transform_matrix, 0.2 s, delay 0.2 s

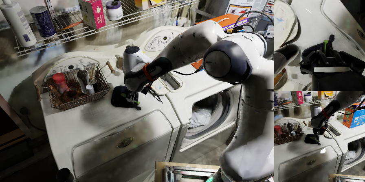R 413 437 29, -1 1 -100, -95 32 1, 32. Camera -273 352 850, 68 6 -73, 8 -100 -1
matrix: -0.323 -0.946 -0.012 0.413 -0.947 0.323 0.008 0.437 -0.004 0.014 -1.000 0.029; gripper: 0.032

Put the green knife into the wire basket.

matrix: -0.348 -0.938 -0.004 0.414 -0.938 0.348 -0.003 0.436 0.005 0.003 -1.000 0.022; gripper: 0.000
